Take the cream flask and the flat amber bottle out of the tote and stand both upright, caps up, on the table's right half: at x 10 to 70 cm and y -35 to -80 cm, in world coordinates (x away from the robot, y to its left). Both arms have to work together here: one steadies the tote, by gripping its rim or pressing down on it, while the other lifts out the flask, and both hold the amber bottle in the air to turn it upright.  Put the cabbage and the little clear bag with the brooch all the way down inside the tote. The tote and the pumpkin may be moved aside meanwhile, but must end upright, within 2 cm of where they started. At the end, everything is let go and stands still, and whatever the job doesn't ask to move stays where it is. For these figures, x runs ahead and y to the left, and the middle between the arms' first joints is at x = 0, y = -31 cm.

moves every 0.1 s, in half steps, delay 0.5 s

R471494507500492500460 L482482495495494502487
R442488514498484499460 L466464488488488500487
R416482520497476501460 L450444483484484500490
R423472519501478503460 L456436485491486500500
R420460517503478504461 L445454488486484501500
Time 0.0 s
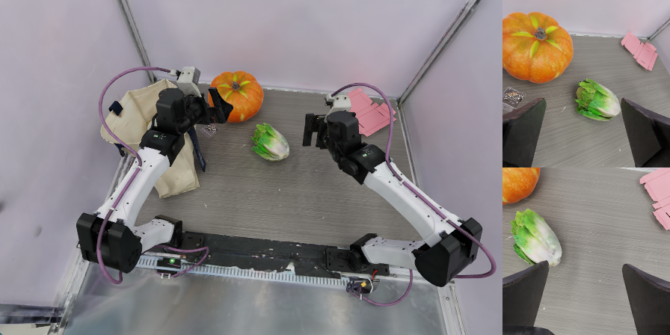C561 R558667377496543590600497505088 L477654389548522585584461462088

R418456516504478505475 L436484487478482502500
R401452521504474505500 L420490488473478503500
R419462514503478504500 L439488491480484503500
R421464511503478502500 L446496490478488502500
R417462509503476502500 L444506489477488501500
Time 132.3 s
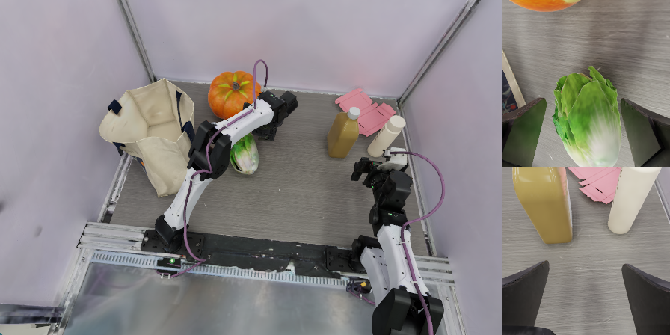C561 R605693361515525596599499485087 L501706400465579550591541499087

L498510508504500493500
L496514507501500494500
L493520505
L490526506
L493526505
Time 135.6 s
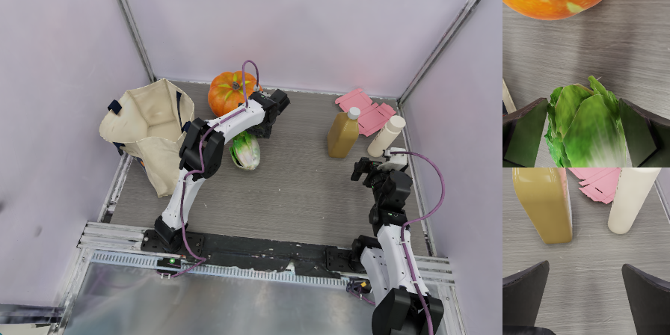C561 R605693361515525596599499485087 L497707403470581551594534502083

L455362495518502487490
L445350492522500485490
L444346485524500481490
L439332482527500476490
L451360482524500481490
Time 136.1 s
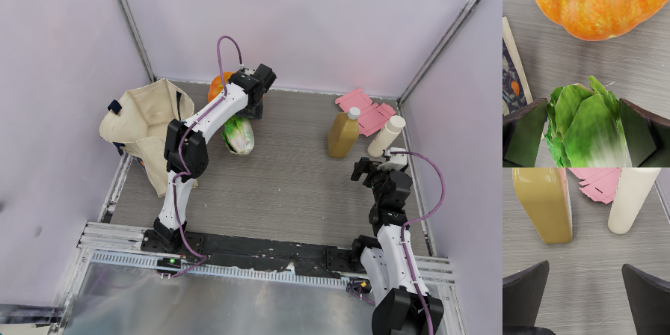C561 R605693361515525596599499485087 L489686407477579557597522510083

L441354474525498480490
L439356466525498480490
L417360460523494479490
L396356453526490478490
L417388456519492486490
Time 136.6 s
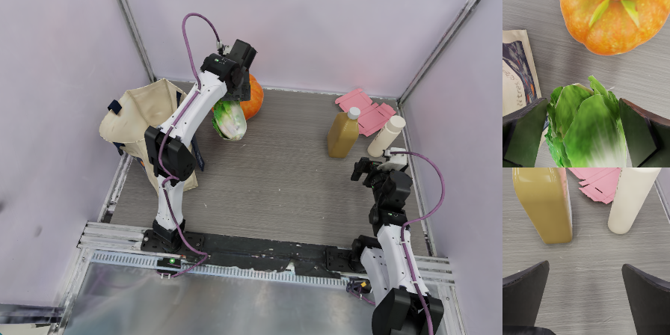C561 R605693361515525596599499485087 L480665408484575564598507516083

L428412457517494491490
L438436463510496494490
L431452468505496496490
L437458474505496498490
L430456473506494501490
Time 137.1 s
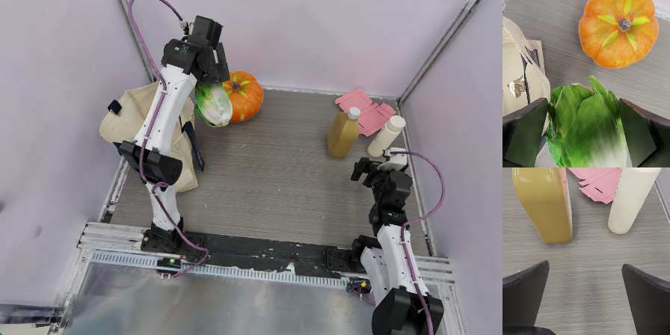C561 R605693361515525596599499485087 L464645406488569572596491525083

L433456472506496501490
L420458471504494500490
L432458474506496501490
L430464477505494503490
L437472481503496504490
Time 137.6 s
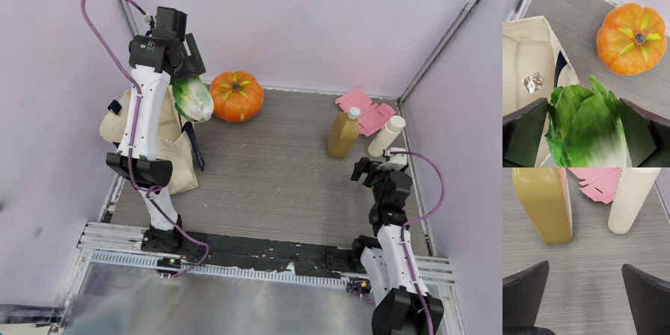C561 R605693361515525596599499485087 L449639402485569571593485533083

L430476482502494505490
L437474486503494506490
L443486491501494507490
L458490497501498507490
L461490501501498507490
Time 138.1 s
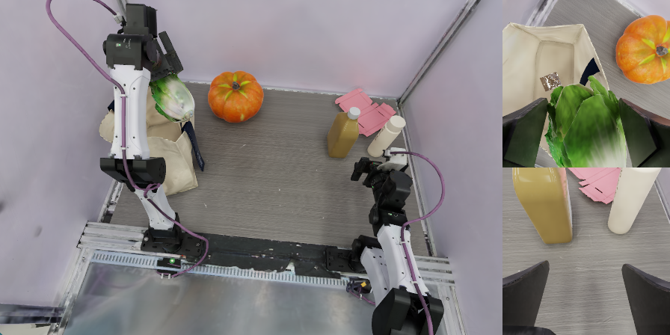C561 R605693361515525596599499485087 L435639400480571568589485542083

L464492503501498507490
L469492503500498509490
L477488503501500507490
L480486503502502508490
L480484503502500508490
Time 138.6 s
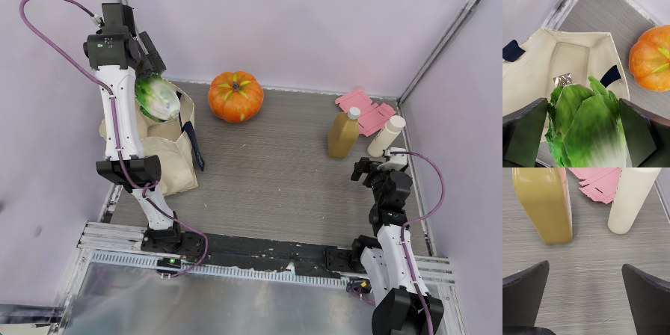C561 R605693361515525596599499485087 L423638398475571565586485549083

L479486500502500508490
L480486503502500508490
L485486503502502508490
L489486503503502506490
L495484504503504506490
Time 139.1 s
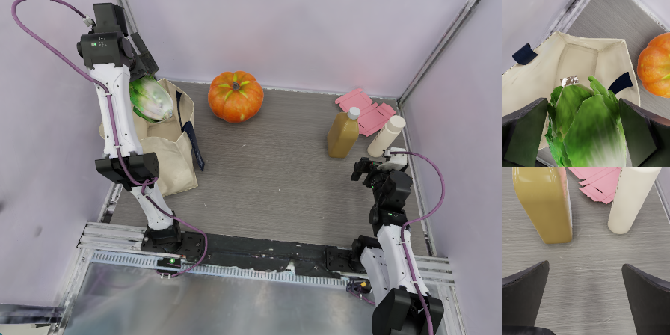C561 R605693361515525596599499485087 L417639398472572563584487552083

L497484505503504506490
L497484505503504506490
L498484503503504506490
L499484502503504506490
L500488500
